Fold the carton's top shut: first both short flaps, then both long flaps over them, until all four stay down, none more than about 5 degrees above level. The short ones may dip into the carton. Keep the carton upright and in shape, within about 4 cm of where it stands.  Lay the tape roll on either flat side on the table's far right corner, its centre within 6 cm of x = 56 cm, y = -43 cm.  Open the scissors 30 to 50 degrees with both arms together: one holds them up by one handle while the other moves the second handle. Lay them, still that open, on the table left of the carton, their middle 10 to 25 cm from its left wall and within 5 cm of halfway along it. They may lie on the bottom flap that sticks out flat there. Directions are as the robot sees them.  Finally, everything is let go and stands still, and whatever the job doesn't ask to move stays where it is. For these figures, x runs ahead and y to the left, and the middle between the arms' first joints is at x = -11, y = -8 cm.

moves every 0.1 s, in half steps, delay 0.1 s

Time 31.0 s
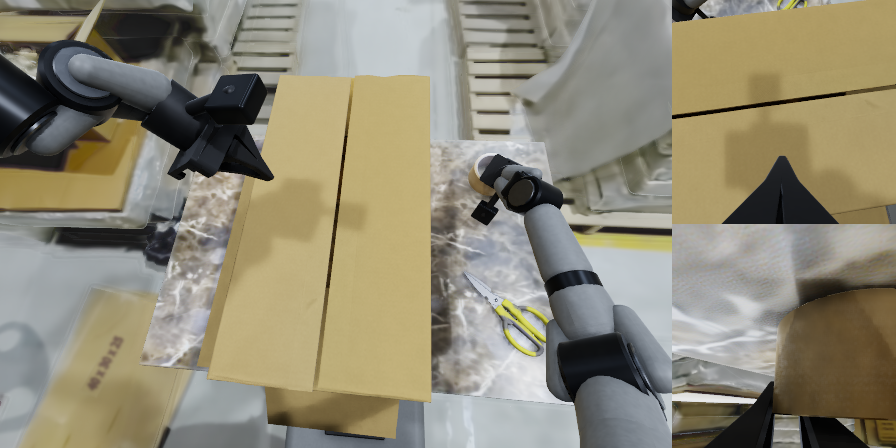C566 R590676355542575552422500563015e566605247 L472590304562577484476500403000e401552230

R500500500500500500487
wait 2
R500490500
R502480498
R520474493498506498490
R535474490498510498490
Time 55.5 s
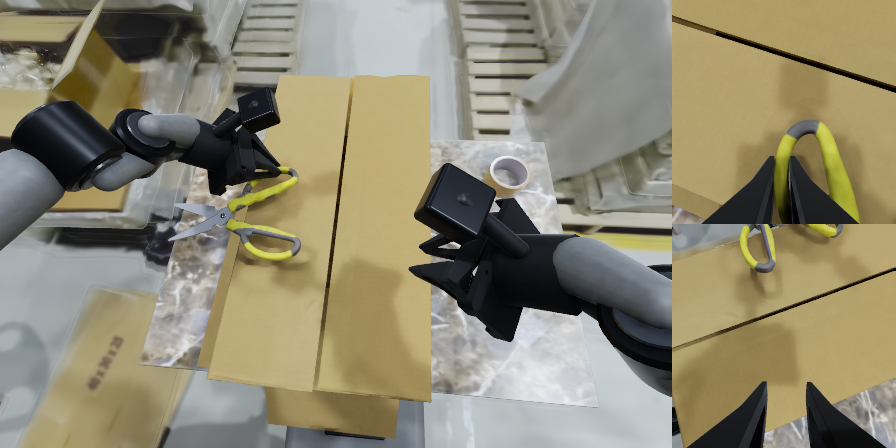C566 R516588276439573531546501589025e597573205 L468609319559579519525504403010e399560232

L431498516500486500491
L431498516500486500491
L429498517502486500491
L429498515502486500491
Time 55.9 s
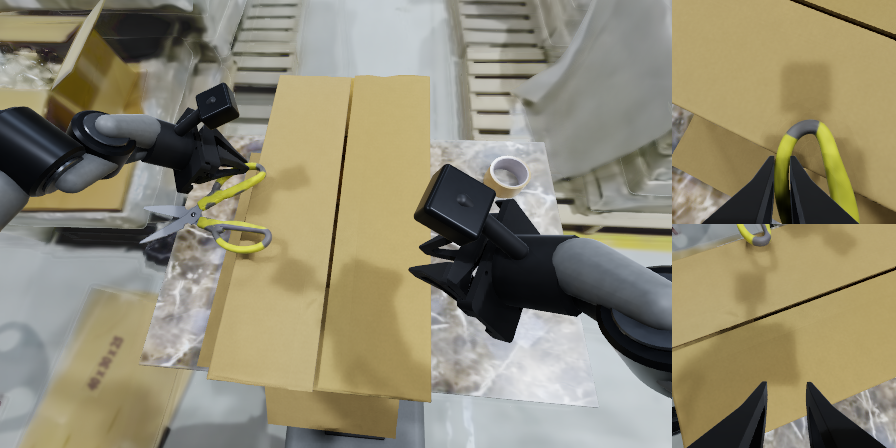C566 R516588275439573531546501589025e597573205 L454609322557579524534504406010e395563229

L429500517500486500491
L431500516500488500491
L431500516500486502491
L435508514500486500491
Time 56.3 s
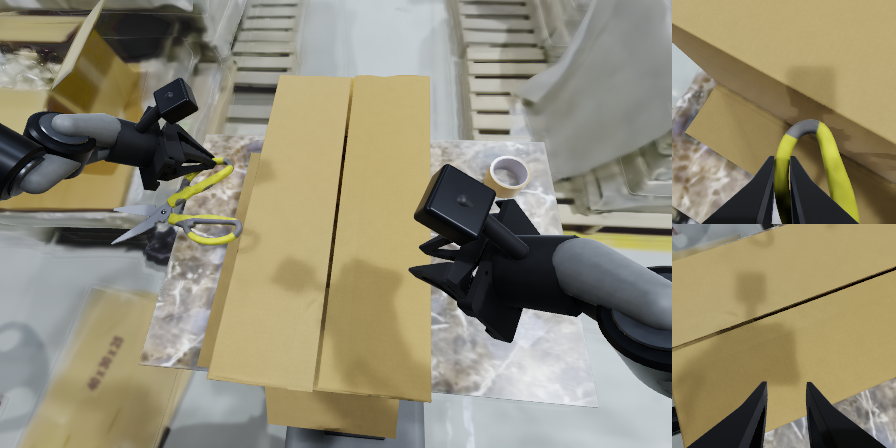C566 R516588275439573531546501589025e597573205 L439609325554579529543504410010e392567226

L439512516500486500491e492524493
L443526518500484500491
L449540515500484500491
L453550517500484502491
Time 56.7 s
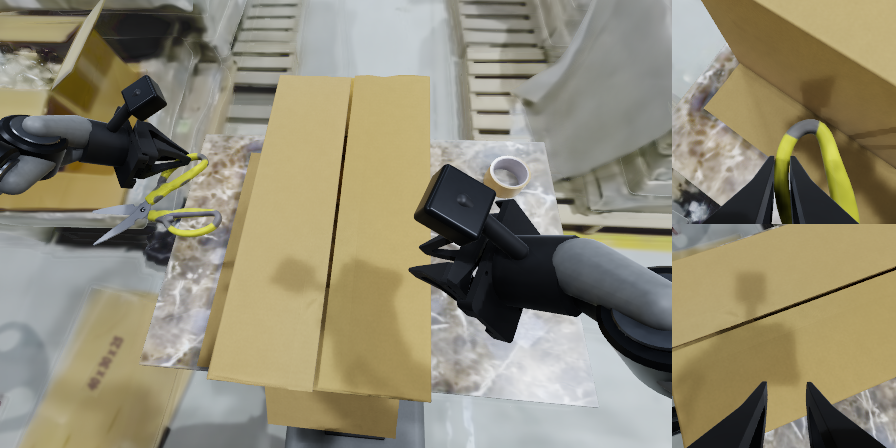C566 R516588275439573531546501589025e597573205 L429612328552579534551504414010e391571224

L453556519500482502491
L463560520500484502491
L469564518500484500491
L475570516500484500491
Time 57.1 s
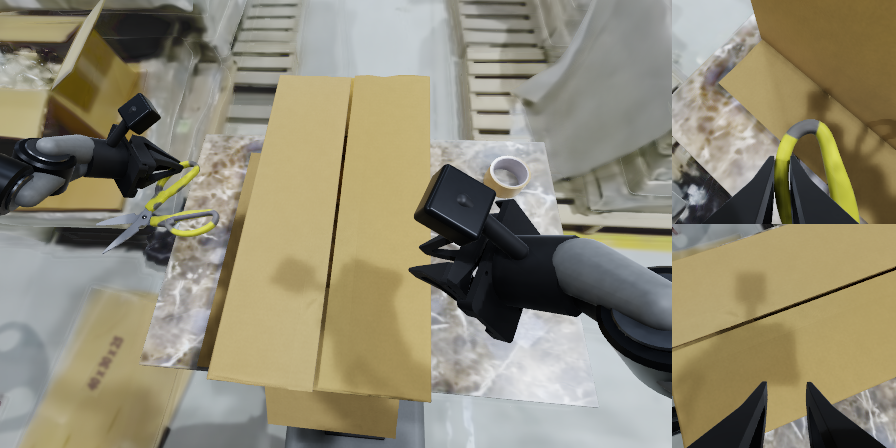C566 R516588275439573531546501589025e597573205 L420623332547579540561504421010e391575225

L479572515500484500491
L485574513498484500491
L489574513498484502491e509500519
L493576510500484502491e509496521
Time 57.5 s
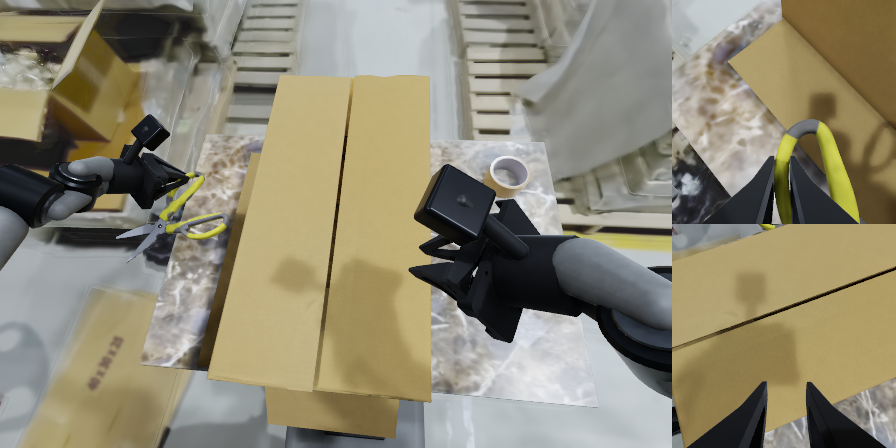C566 R516588275439573531546501589025e597573205 L416637334542579545570504429010e391578227

L497572508500486502491
L505566510500488502491
L503572508500486502491
L500576506500486500491
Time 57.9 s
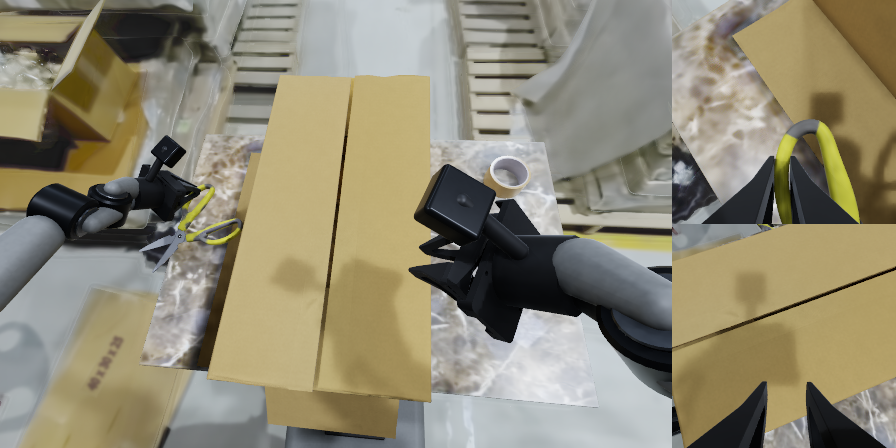C566 R516588275439573531546501589025e597573205 L415653336535579550578504438010e394579232

L502578504500486500491e522498537
L502576506500488502491e527494542
L504562508500492504491
L511532509
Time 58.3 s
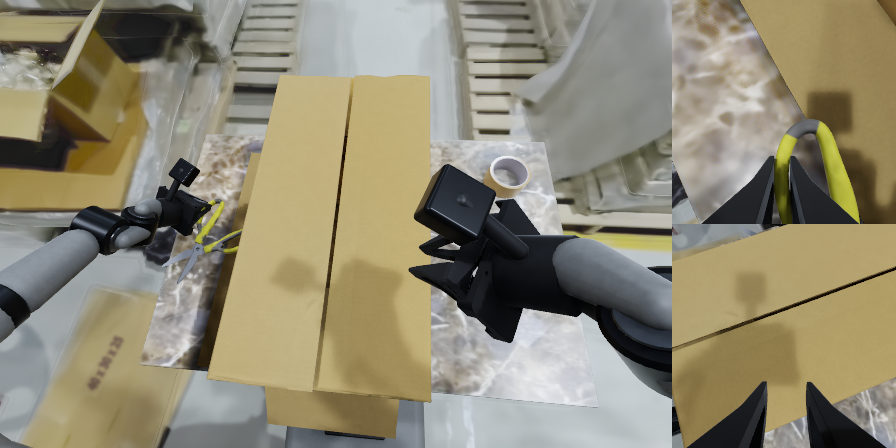C566 R516588275439573531546501589025e597573205 L415669336531579552583503445010e397581237

L502534504500496502491
L500536504e524494531
L502534506502496500491e528490534
L502526504
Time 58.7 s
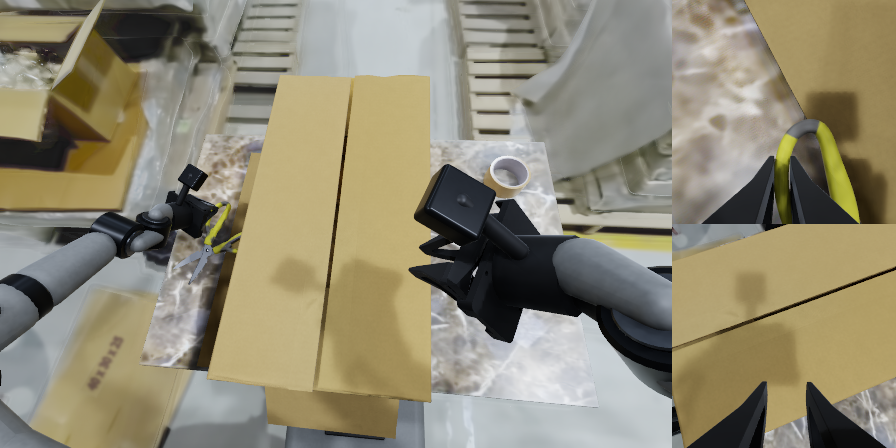C566 R516588275439573531546501589025e597573205 L414675336530579553585503447010e400583241

L510514507
L502516506
L500516504e524488525
L502514502e526484528
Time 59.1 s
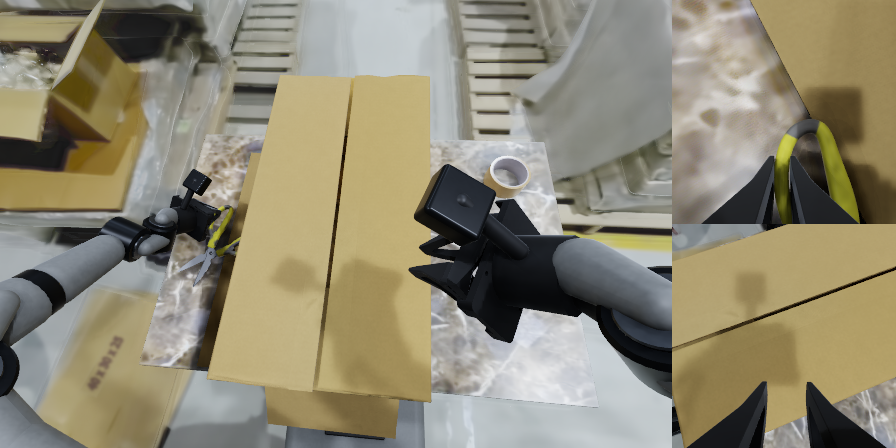C566 R516588275439573531546501589025e597573205 L415679337530579554585504448010e402583244

L504506504
L513500509
L508506503
L504506504
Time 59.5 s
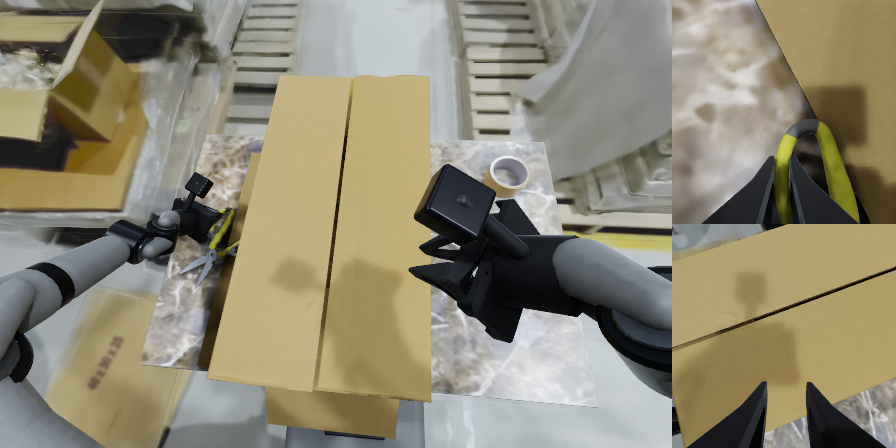C566 R516588275439573531546501589025e597573205 L414681336529579554585504448010e405582247

L504506502e515494513
L504504504e515492513
L504500504
L506498504
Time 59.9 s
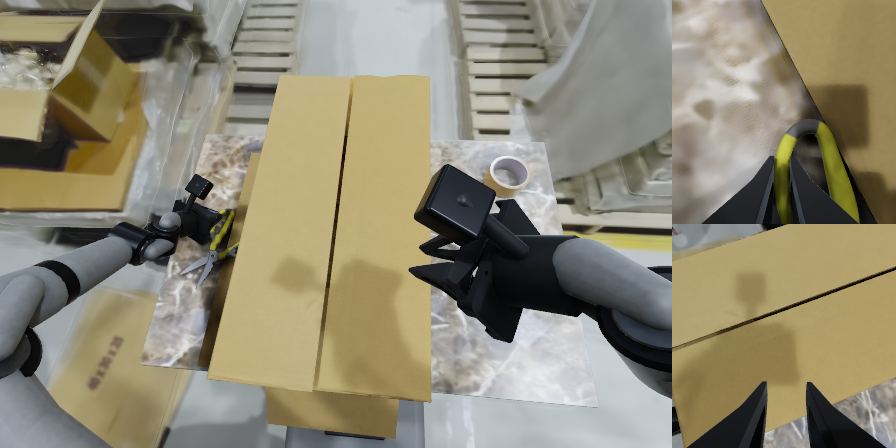C566 R516588275439573531546501589025e597573205 L414682336529579554586504448010e407582248

L504498502
L504498502
L502498502
hold
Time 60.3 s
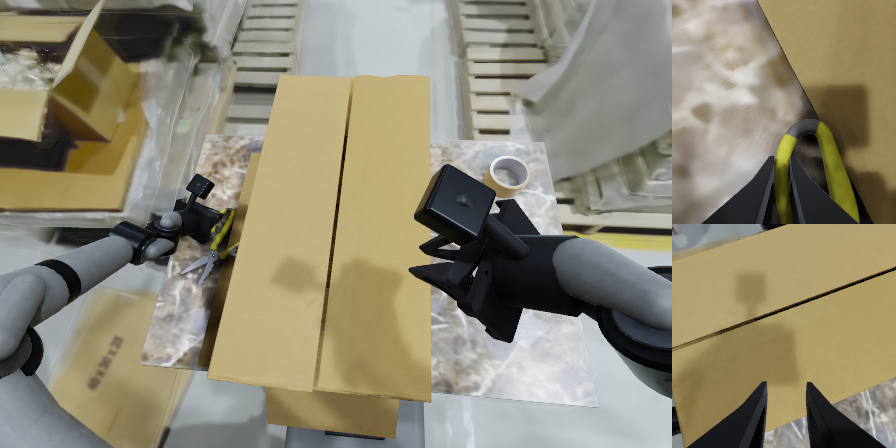C566 R516588275439573531546501589025e597573205 L414682337529579554585504448010e407582248

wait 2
L500500500500500500516
L502500500500500500516
L500500500500500500513
hold
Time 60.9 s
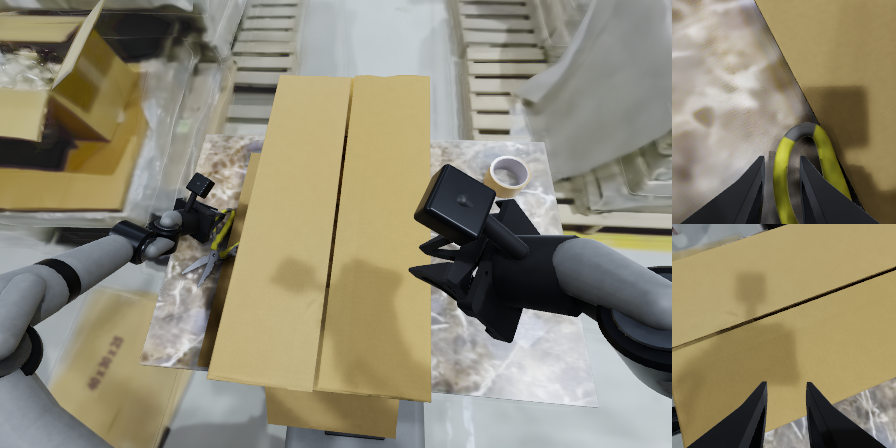C566 R516588275439573531546501589025e597573205 L415681337529579554585504448023e407581248

hold
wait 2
L500488500
L500472500
L491442489
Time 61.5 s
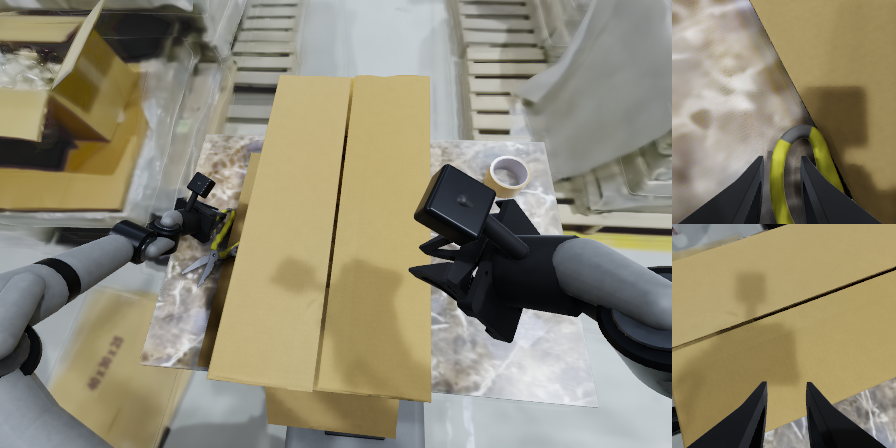C566 R516588275439573531546501589025e597573205 L416680337530579554585504447023e407579248

L476420475
L465406458
L463398450
L469412460
